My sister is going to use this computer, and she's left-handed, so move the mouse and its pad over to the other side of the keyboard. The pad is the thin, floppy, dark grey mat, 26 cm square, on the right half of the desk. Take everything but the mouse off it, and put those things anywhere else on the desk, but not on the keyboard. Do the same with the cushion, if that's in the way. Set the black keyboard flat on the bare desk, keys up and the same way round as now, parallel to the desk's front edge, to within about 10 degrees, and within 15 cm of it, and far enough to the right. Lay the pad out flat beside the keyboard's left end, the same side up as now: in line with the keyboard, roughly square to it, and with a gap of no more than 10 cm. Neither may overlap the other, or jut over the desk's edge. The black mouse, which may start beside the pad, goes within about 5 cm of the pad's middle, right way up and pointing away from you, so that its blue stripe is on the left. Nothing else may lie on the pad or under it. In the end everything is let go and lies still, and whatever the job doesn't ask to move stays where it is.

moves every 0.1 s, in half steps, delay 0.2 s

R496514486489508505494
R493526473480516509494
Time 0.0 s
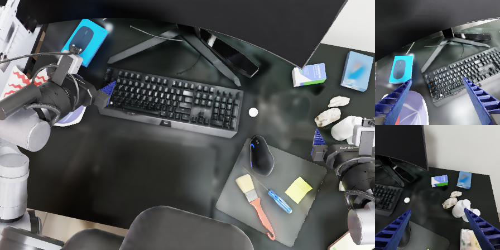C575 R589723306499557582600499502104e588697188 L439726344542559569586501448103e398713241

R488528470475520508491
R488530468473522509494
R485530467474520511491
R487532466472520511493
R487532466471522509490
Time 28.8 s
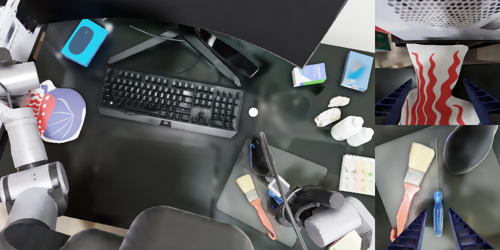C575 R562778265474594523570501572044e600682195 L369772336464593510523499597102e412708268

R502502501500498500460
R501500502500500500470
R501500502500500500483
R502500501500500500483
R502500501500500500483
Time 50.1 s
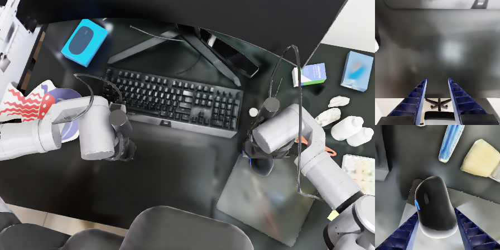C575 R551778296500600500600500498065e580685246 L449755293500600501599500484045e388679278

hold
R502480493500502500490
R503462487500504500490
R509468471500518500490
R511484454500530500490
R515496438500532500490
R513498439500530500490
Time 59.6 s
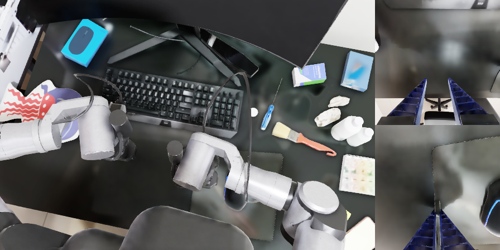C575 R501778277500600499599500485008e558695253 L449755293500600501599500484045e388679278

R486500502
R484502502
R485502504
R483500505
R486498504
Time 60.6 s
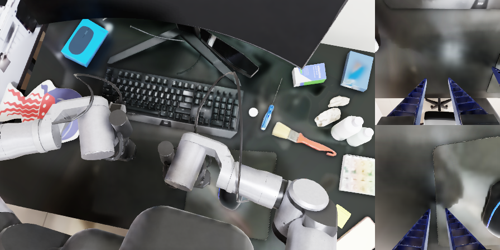C575 R497779277500600500599500486033e554695254 L449755293500600501599500484045e388679278

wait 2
R499474502
R499448502
R502434506
R503430505
R513440526505500503511
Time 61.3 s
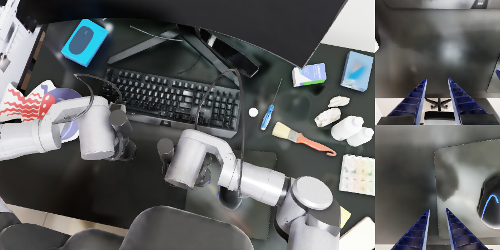C575 R497770278500600499599500485034e556692256 L449755293500600501599500484045e388679278

R522452544508500508511e540460510
R532472554511502512518e548468502 L523502492e516498514
R536488561511502512513 L544502485e533508524
R538496560509504512519 L559502481
R538498560509506512513 L561502480
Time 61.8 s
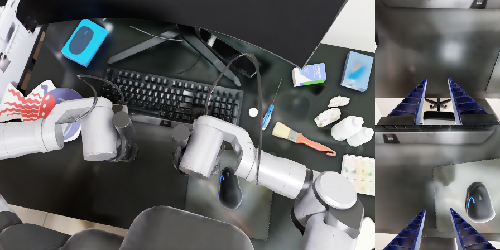C575 R503760289492599506599509486055e564685257 L453756292500600501599500485045e391680280

R538498558509506512519 L563504480
R538498558509504512514 L562504478500498500500
R538498558509504512519 L560504478e556506527
R538500558509506512513 L561504480e559500528
R540500560509506512518 L561502482
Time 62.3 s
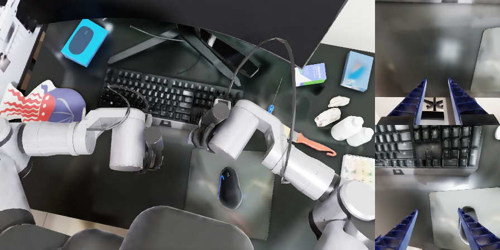C575 R512759305481597516596521485085e572683254 L469757286501600500599499486045e405686285

R540500560507506513512 L562504478500500500500
R540498560507506513507 L560504478
R540498558509504510500 L559504481498498501500e562492517
R525502535505504505500e498510494 L534502489e538478519
R522502527503504505500e497512495 L530502494
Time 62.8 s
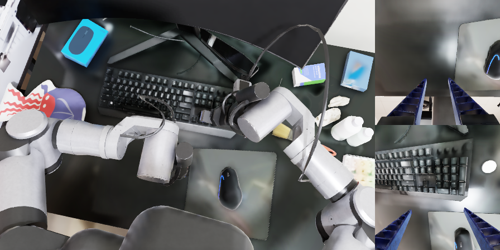C575 R522757321471592526593533484102e575683252 L486757280501600500599499487045e421687289

R518502528504502507500 L532502490
R523500533504504507500 L534502487
R514502521503502505500 L523502494e527486509
R511500520503502503500 L519502495e523480510
R508500516501502504500 L518500497502498501500
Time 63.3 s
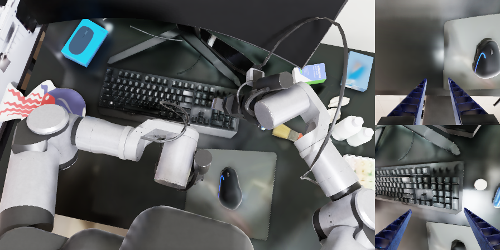C575 R526757328467590530591539484102e575684252 L493758278501600500599499487045e429686291

R508500514501502504500 L515502494
R505500513 L511502495
R505500511503500503500 L510502497e510486506
R503498510 L510500497e512482507
R506502509 L510500497
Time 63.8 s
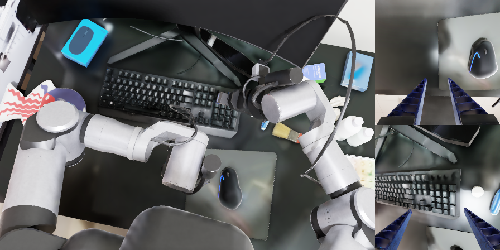C575 R528757332465588531590541485102e574684252 L496758277500600500599500488045e433684292

R506502509501502502500 L509502496
R502500506 L505502497
hold
hold
hold
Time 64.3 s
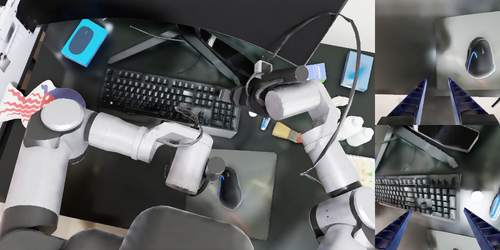C575 R529757333464588533589542484102e574684252 L498758276500600500599500488045e435683293

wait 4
L503520503
L503542505
L499558502
L497558503
L496538501
L498530501
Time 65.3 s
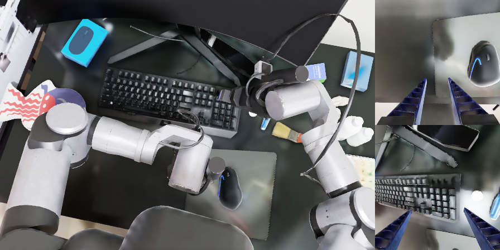C575 R529757333464588532589542484102e574684252 L499768278501600501599499488045e436686291

L500530500
L498532499
L498526499
L498516499
L498512499
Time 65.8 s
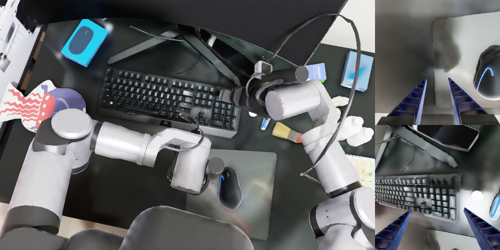C575 R529757333464588532589542484102e574684252 L499775278500600501599500488045e436689289

L499514498
L499514496
L498510499
L498510499
L498512499e496514491
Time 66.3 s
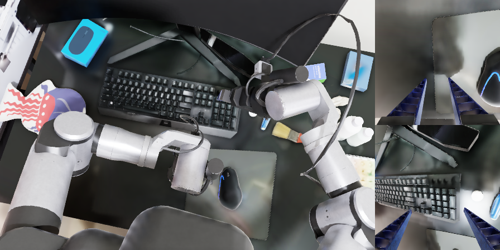C575 R529757333464588532589542484102e574684252 L499778278500600501599500488045e437691288

L499512498e496514491
L499508498498498501460
L498506499500498500460
L487506499499500502470
L493506498498500501485
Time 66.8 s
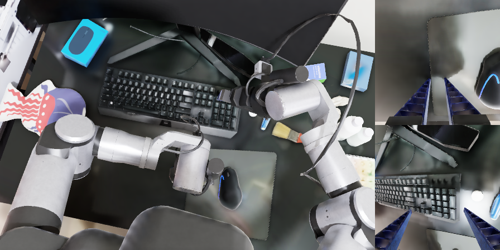C575 R529757333464588532589542484102e574684252 L499779278501600501599499488016e437692287

L500500500500500500491
L500500500500500500491
L500500500500500500491
hold
hold
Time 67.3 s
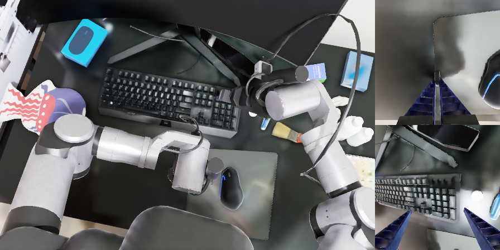C575 R529757333464588532589542484102e574684252 L499779278501600501599499488009e435692288

L486494502
L474486503499502502491
L451488509
L439494512
L429500514498502501491
L431500512
L429500512500502500491
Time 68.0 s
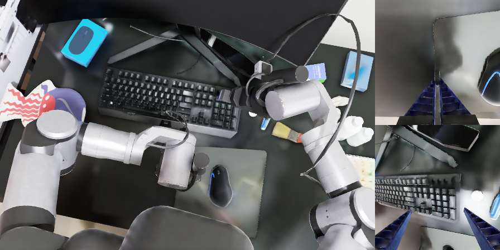C575 R529757333464588532589542484102e574684252 L486777281500600500599500486009e423689288

L431498512e433494488
L430500510501504502491e434494484
L430500510
L431498512
L431498514498502501491
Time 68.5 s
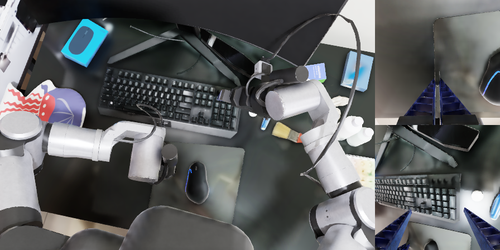C575 R529757333464588532589542484102e574684252 L470777284500600500599500484009e409686287

L431500512
L429500512
L429500512
L431500512500502500491
L431500512e451480471
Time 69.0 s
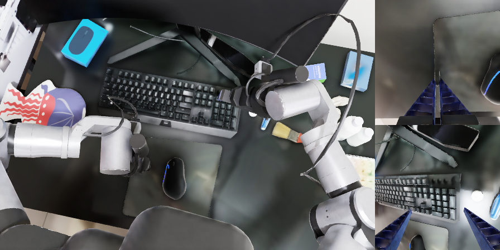C575 R529757333464588532589542484102e574684252 L453777288500600500599500483009e394679283

L430500510e453480471
L430500510
L429500512
L431500514501500502491
L437500512
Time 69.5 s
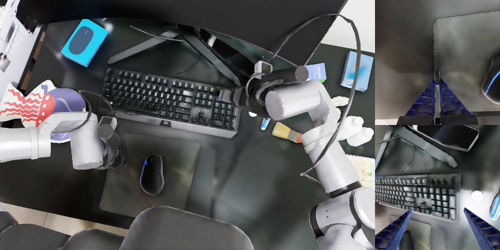C575 R529757333464588532589542484102e574684252 L436777291501600500598499481009e384672277

L454500508
L462502506
L467502507
L467502507
L474502505
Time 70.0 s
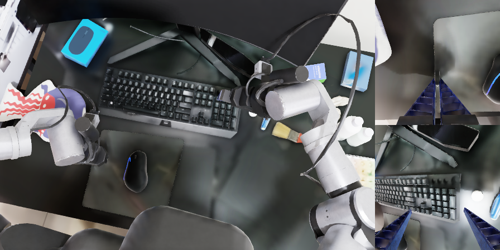C575 R529757333464588532589542484102e574684252 L425777294501600500598499481009e379667273

L478504504
L482504501
L482504501
L482502501
L482502501
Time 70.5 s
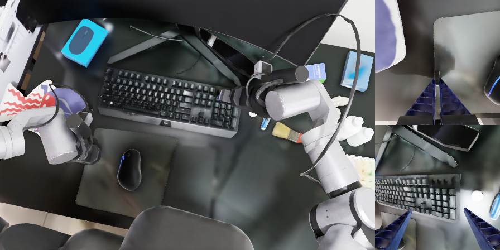C575 R529757333464588532589542484102e574684252 L421778294501600500598499481009e377665272

L484504502
L488502501499502502526
L492500500499502502526
L498500499500500500519
hold
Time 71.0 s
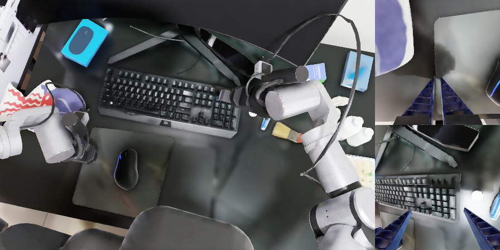C575 R529757333464588532589542484102e574684252 L418778295500600500598500480031e377665271

hold
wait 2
L504476499
L508452500
L517436510
L522434513
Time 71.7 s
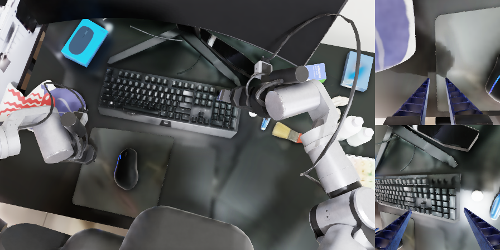C575 R529757333464588532589542484102e574684252 L418774294500600499598500481034e376662271

L527444532503500495513
L531454548506500492513
L528468561506498492519
L529478565506498490513
L530482567507498488518
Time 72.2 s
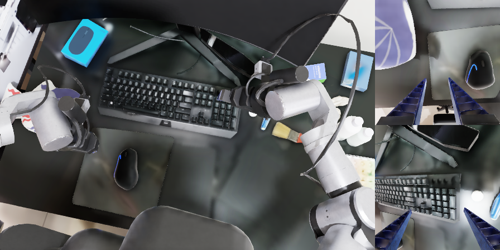C575 R529757333464588532589542484102e574684252 L425761302504600501598496481052e377657273

L530482567507498488512
L528484569506498490506
L527486572506498490500e516526514
L521490573507498486509e513526509
L516494570506496484509
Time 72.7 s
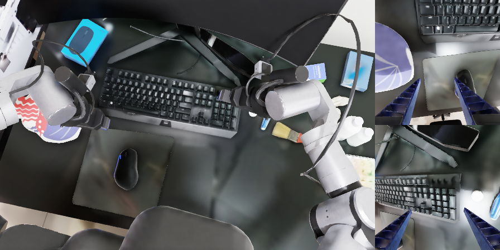C575 R529757333464588532589542484102e574684252 L432757319513599506597488481069e380659276

L510498572506494484516
L513498573507496480512
L509500574507494480518
L504504571506494482512
L501502545503496489506
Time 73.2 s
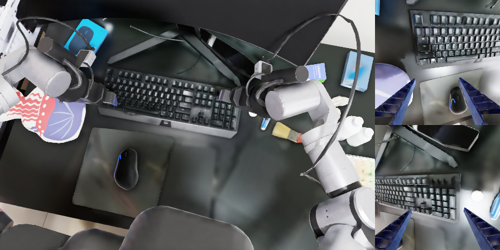C575 R529757333464588532589542484102e574684252 L436756337530595512595473482094e384665279

L500500541504494491500
L507500542503498489500
L505500542504496491500
L502500532502496493500
L503500526502498493500
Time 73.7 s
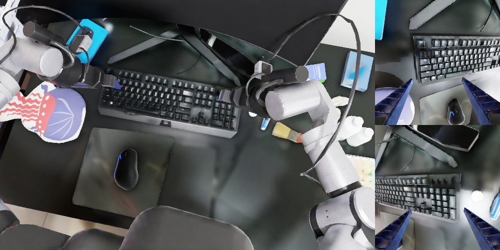C575 R529757333464588532589542484102e574684252 L437757347538591515592464483100e388670282

L504500522502498493500
L503500518
L502500516501498496500
L504498515
L502498514501498496500
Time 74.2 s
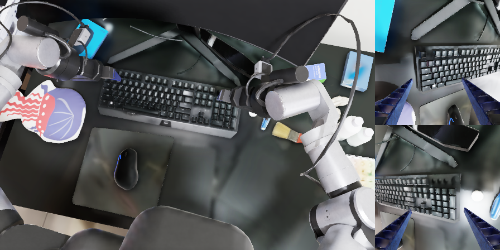C575 R529757333464588532589542484102e574684252 L437757352542589517590460484100e391673283

L504498514
L501500512
L504500507
L503498503
hold
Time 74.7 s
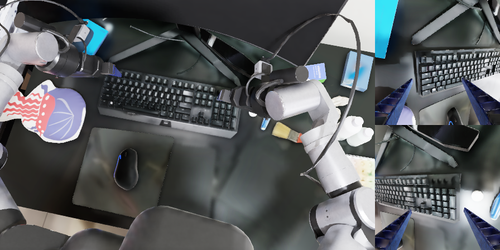C575 R529757333464588532589542484102e574684252 L437757355544588518590459484100e394674285

hold
R498518494 L502518501501502498500
R497534490500502500500 L502536501
R499550490 L502550499
R498550494 L502548501
R501534496 L500534500
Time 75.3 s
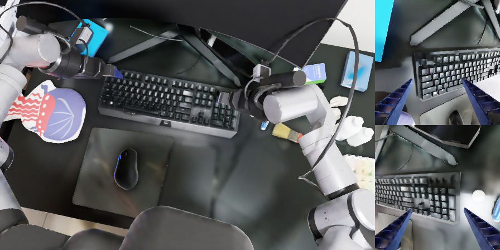C575 R528763332464587533589543484102e573686252 L438763355545587518589458483100e396677285

R502528499 L498528499
R501528502 L500528500
R499526498 L502526499
R494518500 L506518500
R490512503 L513510501
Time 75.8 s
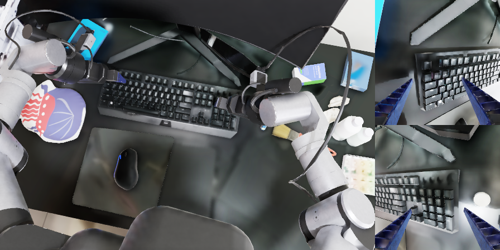C575 R528770332464587533589543483102e569689252 L438771354545588517589458483100e401681286

R490508503 L512506499
R493502504 L510504497
R491498504 L512502497
R489498505 L514502496
R489498505 L512502497
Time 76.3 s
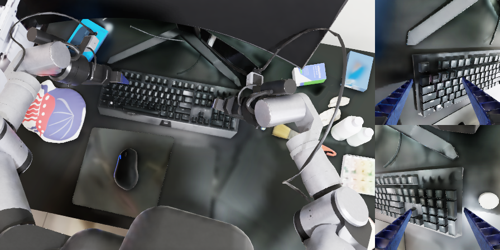C575 R525772332464588532589543483102e567690252 L441772354545588518589458483100e402682286

R486496504 L514500496
R488494503 L514500496
R488494503 L512500497
R488494503 L512500497
R488494503 L512500497
